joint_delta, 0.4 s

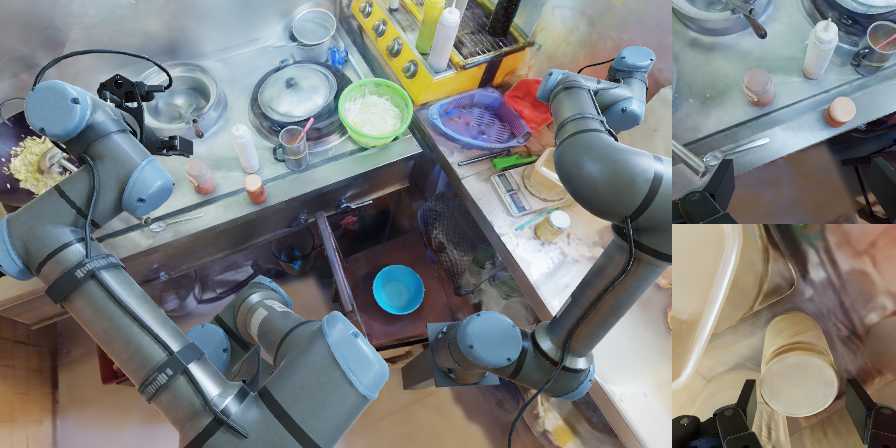R joints -114 -119 -83 -68 79 -97, 541 -751 95, -6 -19 -98, 95 -30 0, 62. L joints -46 -54 -111 -85 71 41, 372 359 368, 46 -2 -89, -2 -100 1, 88. Camera -134 25 999, 46 -2 -89, -5 -100 -1

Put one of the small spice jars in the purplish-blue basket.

R497490485525500497499
